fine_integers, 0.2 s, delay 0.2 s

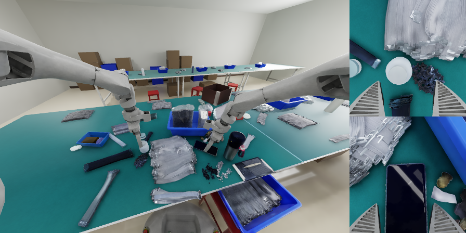R 532 -195 41, 11 22 -97, 90 -44 0, 90. L 495 272 131, 0 0 -100, -92 -39 0, 91. Base. Camera 52 26 628, 82 2 -57, 2 -100 -1
53165,-19519,4052,-25460,-15796,-3105,8987,49476,27242,13128,-26114,17376,-13,9052,0,0,0

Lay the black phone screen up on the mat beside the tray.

53034,-19290,1987,-25439,-15731,-3080,9180,49452,27237,13120,-26121,17375,-17,9163,-5,-6,3
